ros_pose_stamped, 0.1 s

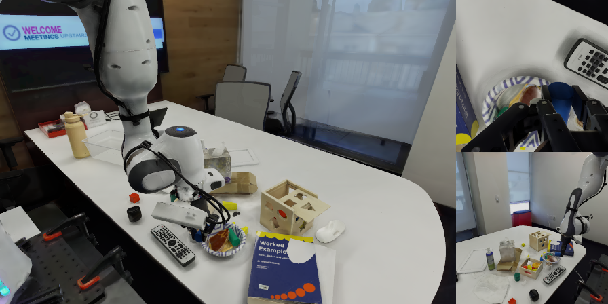R 421 -168 112, 10 0 -100, -33 94 -3, 28. Camera 34 -595 659, 70 57 -43, 63 -78 -1
pose: {position: {x: 0.4214, y: -0.1677, z: 0.1125}, orientation: {x: -0.168, y: 0.985, z: -0.007, w: 0.049}}
gripper: {position: 0.0281}

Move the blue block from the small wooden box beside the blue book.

pose: {position: {x: 0.3844, y: -0.2093, z: 0.1073}, orientation: {x: 0.001, y: 0.992, z: -0.001, w: 0.124}}
gripper: {position: 0.0001}
